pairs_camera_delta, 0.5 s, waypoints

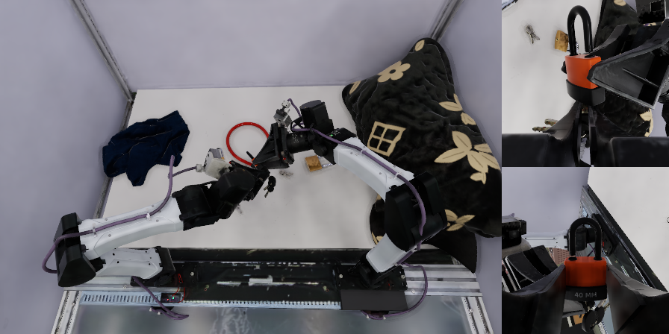R 25 -14 840, -92 19 34, 38 32 86, 42. L 33 19 814, 37 -48 79, 40 -69 -61, 7. Camera 965, -4 -50 -87

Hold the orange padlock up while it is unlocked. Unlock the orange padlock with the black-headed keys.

R: position x=+1 y=-6 z=-15 rotation rx=+3.5 ry=-0.7 rz=-0.3 grip=-42 | L: position x=-2 y=-8 z=-11 rotation rx=+0.3 ry=+0.6 rz=-1.9 grip=-7
